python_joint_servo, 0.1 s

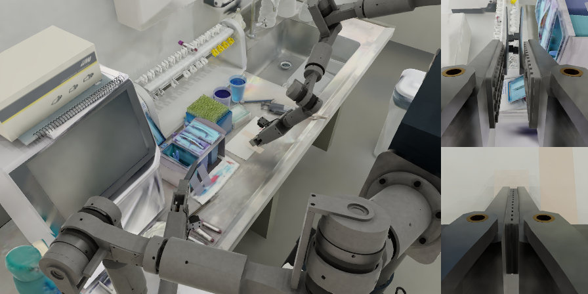R joints -28 85 7 -97 26 90 110, 437 -143 26, 57 -5 -82, -9 -100 0, 0. L joints 8 59 78 -100 79 103 -81, 431 229 178, 53 -85 0, 0 0 -100, 12. Camera 15 649 961, 39 -55 -73, -82 -58 0
right.servo_j([-0.489, 1.479, 0.129, -1.689, 0.453, 1.568, 1.928])
right.gripper.move(0.000)
left.servo_j([0.139, 1.022, 1.370, -1.748, 1.385, 1.790, -1.419])
left.gripper.move(0.012)

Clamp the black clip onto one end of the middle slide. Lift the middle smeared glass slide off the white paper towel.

right.servo_j([-0.480, 1.476, 0.133, -1.696, 0.463, 1.575, 1.923])
left.servo_j([0.129, 1.036, 1.367, -1.775, 1.389, 1.786, -1.394])
